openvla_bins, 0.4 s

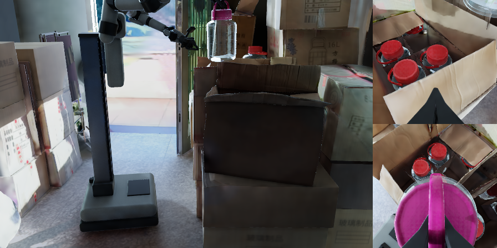R 186 -624 1725, 44 56 70, 71 25 -66, 11. L 68 -482 2096, 73 57 -37, -60 28 -75, 0. Base. Camera 1370, 0 -94 -34

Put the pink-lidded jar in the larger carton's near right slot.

128 128 128 128 128 128 0 128 128 128 128 128 128 0 116 138 128
